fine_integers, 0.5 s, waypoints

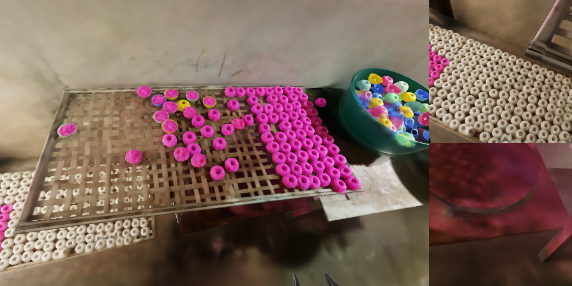R 515 -286 -17, 85 -12 -51, -4 -98 18, 99. L 475 532 159, 71 50 -50, 57 -82 0, 74. Base. Camera 594 117 681, 51 -13 -85, -4 -99 13
51473,-28619,-1715,25877,816,14499,9938,47499,53229,15864,-23706,-7473,-13771,7448,0,0,0

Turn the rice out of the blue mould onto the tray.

51473,-28607,-1718,25880,839,14518,9938,47499,53226,15869,-23705,-7473,-13773,7486,2021,1166,-495
